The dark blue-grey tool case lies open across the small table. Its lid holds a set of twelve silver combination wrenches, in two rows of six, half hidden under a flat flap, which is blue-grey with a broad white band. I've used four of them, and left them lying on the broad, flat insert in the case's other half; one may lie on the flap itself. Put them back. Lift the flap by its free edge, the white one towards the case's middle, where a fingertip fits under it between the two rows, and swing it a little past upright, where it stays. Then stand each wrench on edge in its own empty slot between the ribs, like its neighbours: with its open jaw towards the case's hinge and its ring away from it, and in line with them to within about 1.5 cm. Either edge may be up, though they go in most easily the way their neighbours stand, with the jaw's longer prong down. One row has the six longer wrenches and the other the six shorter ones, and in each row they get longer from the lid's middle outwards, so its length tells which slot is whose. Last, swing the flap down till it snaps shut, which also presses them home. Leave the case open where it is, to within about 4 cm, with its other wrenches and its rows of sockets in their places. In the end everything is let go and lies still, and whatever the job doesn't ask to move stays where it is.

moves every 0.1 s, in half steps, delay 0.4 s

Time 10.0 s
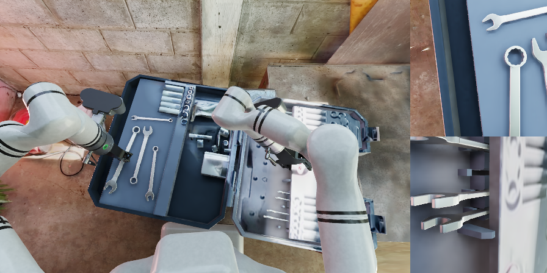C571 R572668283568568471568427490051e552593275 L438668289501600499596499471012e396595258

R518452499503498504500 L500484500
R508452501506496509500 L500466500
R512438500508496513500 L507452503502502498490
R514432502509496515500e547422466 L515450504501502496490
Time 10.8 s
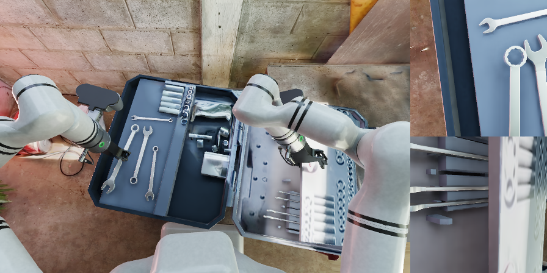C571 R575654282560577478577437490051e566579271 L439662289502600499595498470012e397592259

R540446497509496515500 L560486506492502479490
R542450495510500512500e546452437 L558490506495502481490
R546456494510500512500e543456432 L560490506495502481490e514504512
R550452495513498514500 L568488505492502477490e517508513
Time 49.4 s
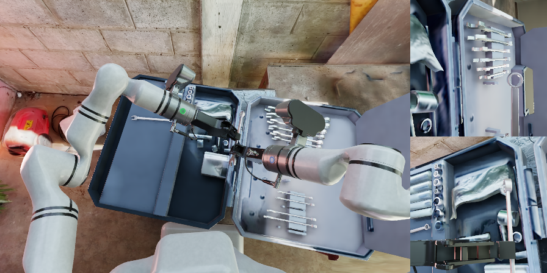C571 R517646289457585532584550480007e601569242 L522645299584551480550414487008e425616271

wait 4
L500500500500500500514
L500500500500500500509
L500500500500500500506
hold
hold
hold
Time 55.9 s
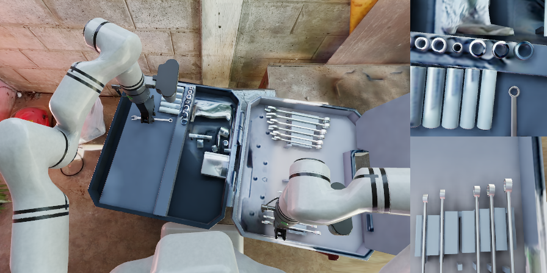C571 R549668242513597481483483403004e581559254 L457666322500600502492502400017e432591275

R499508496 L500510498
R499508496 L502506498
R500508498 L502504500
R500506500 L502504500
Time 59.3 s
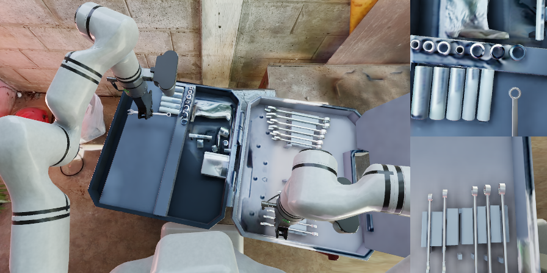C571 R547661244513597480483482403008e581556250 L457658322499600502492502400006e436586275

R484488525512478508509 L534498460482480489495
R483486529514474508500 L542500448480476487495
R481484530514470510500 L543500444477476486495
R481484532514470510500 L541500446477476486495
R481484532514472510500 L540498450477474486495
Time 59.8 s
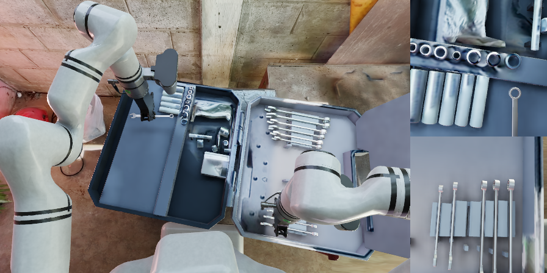C571 R545659246511598484491485402021e582555249 L460658318504600496500496400006e437586275

R479484532514472510500 L542498452477474486495
R479482532514472510500 L543496458478474488495
R479484532514472510500 L544496462478476488495
R481484532514472512500 L545494466477474486495
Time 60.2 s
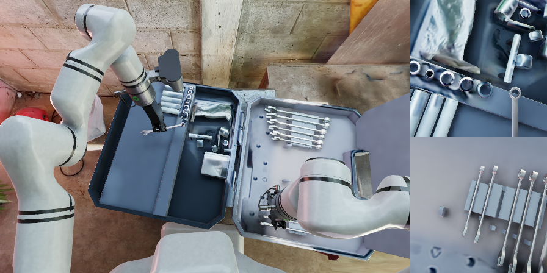C571 R541656252507600496513495401022e583553246 L470657308516597483517480404006e438587275

R481484530512472512500 L544494470477474486495
R483484529512472510500 L545492476477474486495
R481484532514472510500 L547490478477474486495
R479484534514474510500 L548490486477474486495
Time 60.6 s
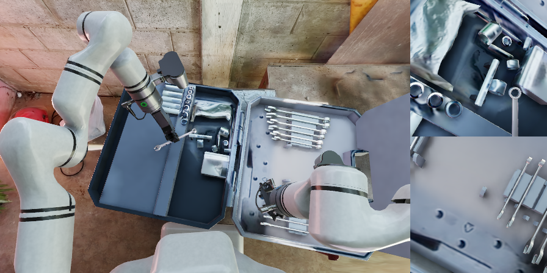C571 R537652259499600507535507406022e586553243 L480655299530591472532462413006e436590276

R481484532514474510500 L549490490477476486495
R481484532514474512500 L550490495477474486495
R481484532512474512500 L550490497477474486495
R483484529512474510500 L549490504477472486495
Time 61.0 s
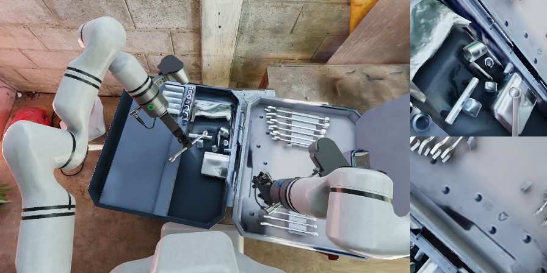C571 R532649265489598515554518418022e590553239 L490652294545582465543445428006e434595276

R481484530512474512500 L550490508477472486495
R481484530512474512500 L549492512479474485495
R481484532512474510500e520518497 L549492514479474483495
R479486532512474510500e517520503 L549496512479476485495
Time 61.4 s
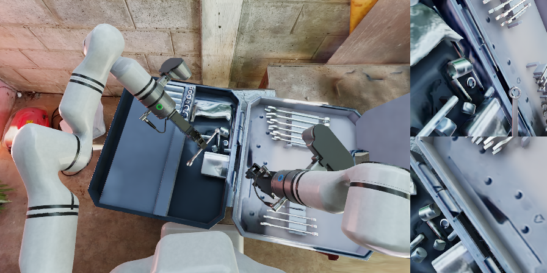C571 R528645272478595521568531434022e594554235 L500649294560570462548430448006e434599276

R481492530510474510500 L548500510482478487495
R480500524508480509500 L544504498486484492495
R481508520505486507500 L536510488493492495495
R482510515503488506500 L530510487495496497495
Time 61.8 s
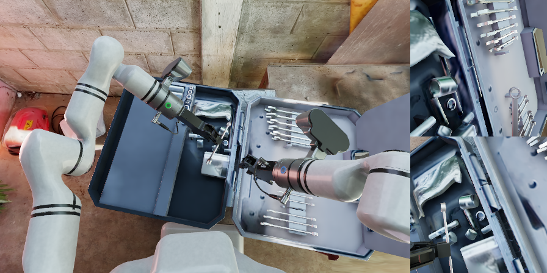C571 R523641278466591524578542454022e597557233 L511647296574557465548418469006e433605275

R490506510501494504500 L515506493
R492512503 L508498497
R492518501 L504494499
R492518499 L504492499
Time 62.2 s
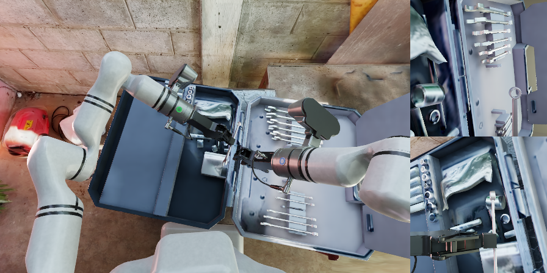C571 R520640283457587524581549468022e599559234 L519648295580551468547414481006e431612274

R490514500 L504492499
R492514501 L504492499
R494514499 L504492499
R494512499 L504492501
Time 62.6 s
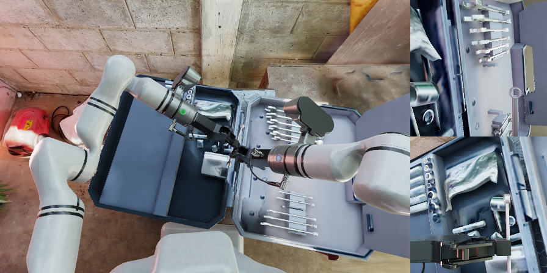C571 R518643285456586524581550469022e599561237 L521647294581550468546413482006e431613274

R492512499 L504492501
R494508499 L502496502
R497504496
R499502496
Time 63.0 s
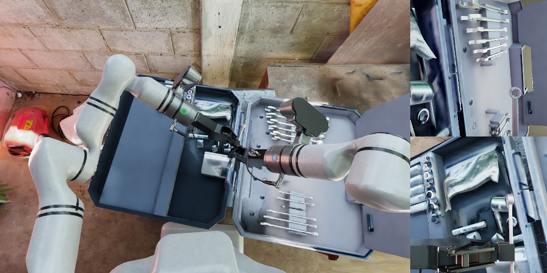C571 R517645285456586524581550469022e598562239 L522646294581550468546413482006e431613274

R500502498
R498502498
hold
R499504496500500500479
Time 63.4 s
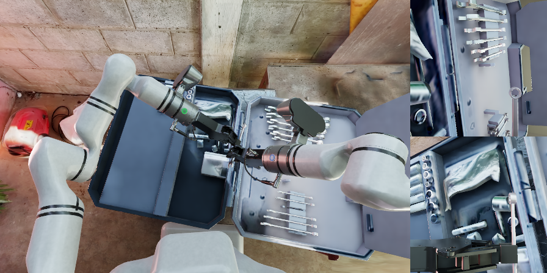C571 R516646286456587524581550469022e598562240 L522645294581550468546413482006e431613274

R501506496500500500479
R502506498500500500489
hold
hold
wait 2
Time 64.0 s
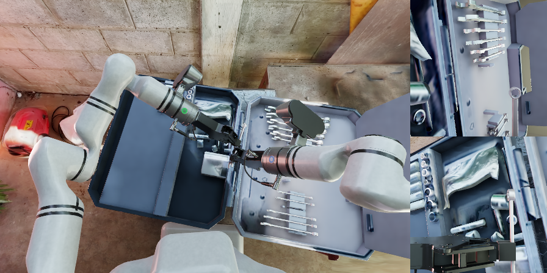C571 R516646285456587524581550470003e598562240 L522645294581550468546413482006e431613274

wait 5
L500500500500500498514
L500498500500500498512
L500500500500500500509
hold
hold
hold
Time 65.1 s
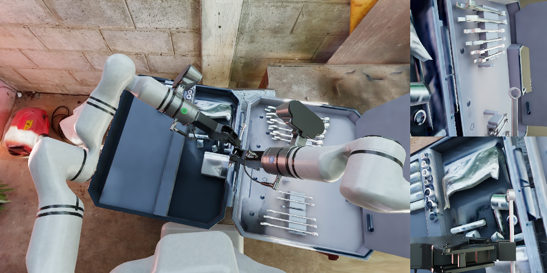C571 R516647285456586524581550470003e598562240 L522645294581549468546413482012e431613274

R513500496500502500498 L482492503
R525500490498506498498 L465482510500498502500
R530502485493514497498 L446480515501494506500
R531504482491520495498 L431486514504492510500
R522504486495514495498 L449492511503494508500
R516504487495514495498 L448498507504490510500
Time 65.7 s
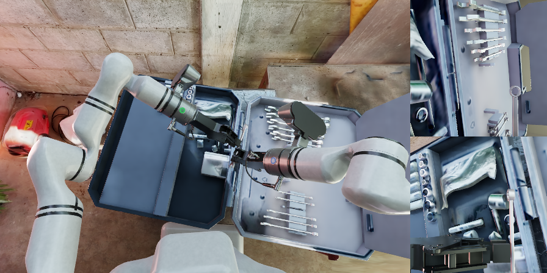C571 R518647284456587524581550468003e599562239 L520644294581550468546413482017e430612274

R518506485493520495498 L436502503503488516500
R522506484491520495498 L426504507505488517500
R520504486491520493498 L426504505505486517500
R520506484491522493498 L423506503505484519500
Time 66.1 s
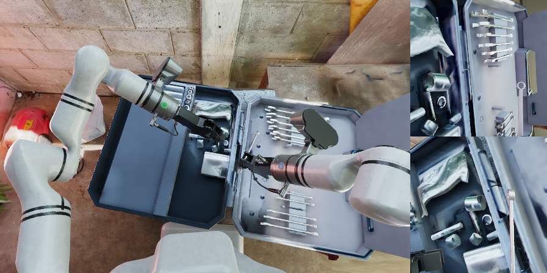C571 R523648281461589524577546456003e599560235 L509642296579555473552416483017e422609272

R517506483493520495498 L422506505505484519500
R521506482491522493498 L422506505505486519500
R522506484491522493498 L421506503506486521500
R518506485491520495498 L421506503506486521500
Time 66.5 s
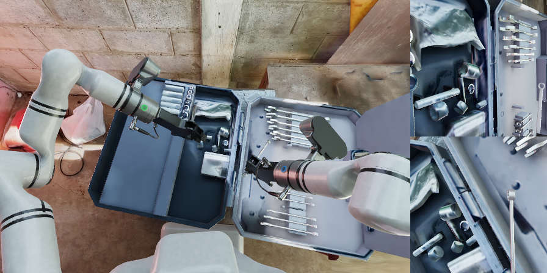C571 R527649278468592523569539440003e598558234 L496642297574565481563424487017e411607268

R519508482491520495498 L421506503505486519500e465486474
R519506482491520493498 L421506503503484520500e467488473
R519506480491520493498 L423508501503484520500
R521508478487526494498 L453504500504492511500
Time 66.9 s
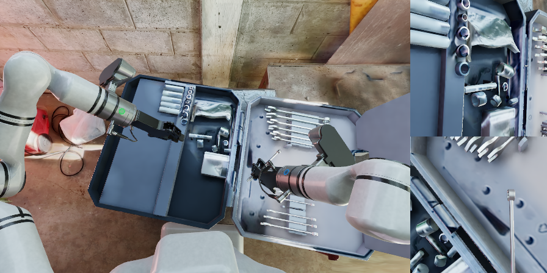C571 R532651274476595522559532426003e597557234 L481644297565575491575434492017e402603263

R528510475485532493498e496506515 L482502499
R528510475485532493498
R530512473485532493498
R530512473485534493498
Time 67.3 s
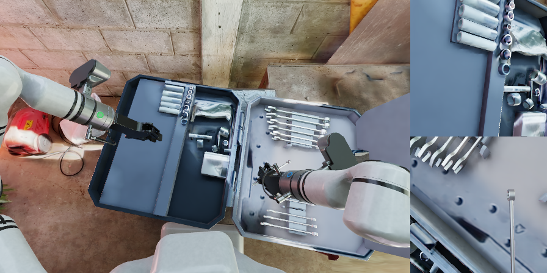C571 R536652271483597518546524414003e596556235 L466645298556583499583444498017e396600258

R528510475485532493498
R528510475485532493498
R528510475485534493498
R526514475486532492498
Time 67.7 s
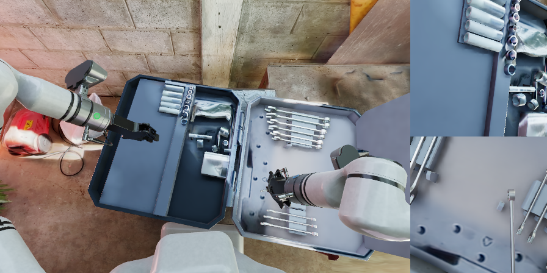C571 R543654265492599510523512403003e595557237 L465645298555583500583445498017e395599257

R523520478487528494498
R514514485491514497498
R507516493496506499498
R505522495498504498498
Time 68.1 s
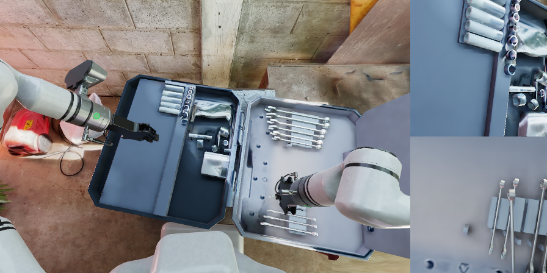C571 R549657260498600500497500400003e595557238 L465645298555583500583445498017e395599257

R505522493498504498498
R503518493
R501514496498502498498
R501514496
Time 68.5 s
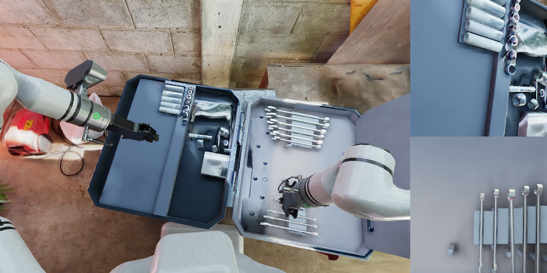C571 R552660258500600496486496401003e595558239 L465645298555583500583445498017e395599257

R501512496
R501512496498502500498
R501512496
R502508498
